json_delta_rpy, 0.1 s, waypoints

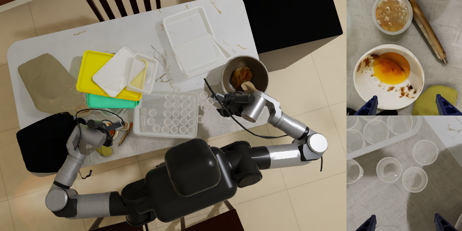R 248 -287 154, 29 32 -90, 73 -68 0, 58. L 312 305 125, 1 -9 -100, -100 -9 0, 59. Camera 185 -8 1410, 8 -3 -100, -36 -93 0

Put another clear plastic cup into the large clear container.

{"right": {"position": {"x": 7.0, "y": 1.5, "z": -6.0}, "rotation": {"roll": 0.0, "pitch": 0.0, "yaw": 0.1}, "grip": 0.55}, "left": {"position": {"x": 0.5, "y": 0.3, "z": 0.1}, "rotation": {"roll": -0.1, "pitch": -0.2, "yaw": 0.0}, "grip": 0.58}}
